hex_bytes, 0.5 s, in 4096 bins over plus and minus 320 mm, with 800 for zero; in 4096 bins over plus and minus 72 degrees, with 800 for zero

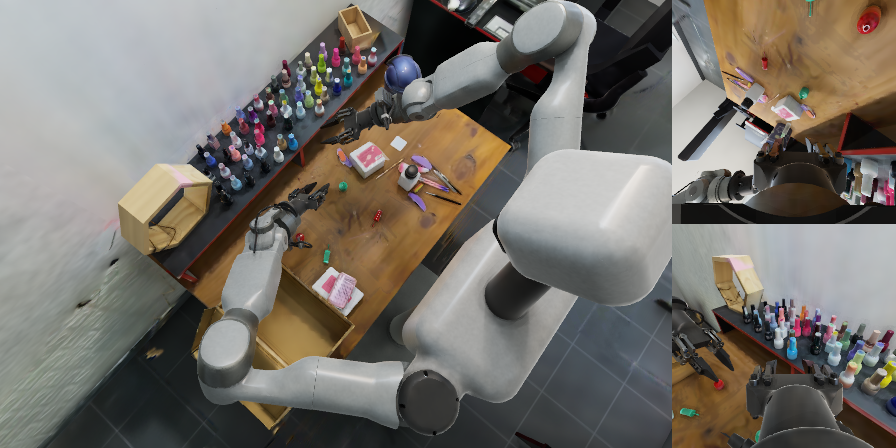R -34 1087 602, -84 54 -4, -5 1 100, 51. L -42 1128 459, 47 53 71, -87 42 26, 45. Camera 1330, 0 96 29, 100 0 0

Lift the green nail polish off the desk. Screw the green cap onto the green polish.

8008008008008008006C9AD582C877639A397B6803
